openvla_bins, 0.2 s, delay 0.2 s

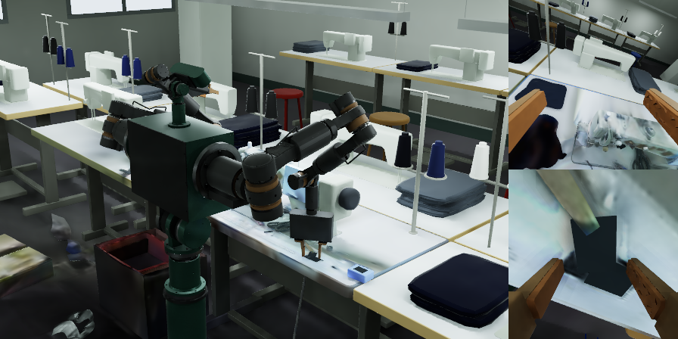R 192 283 2130, 3 95 32, 95 8 -30, 47. L -175 -294 2456, 73 13 67, 68 -6 -73, 72. Camera 982, 0 -94 -33

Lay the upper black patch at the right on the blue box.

129 128 128 128 128 128 63 128 128 128 128 128 128 255
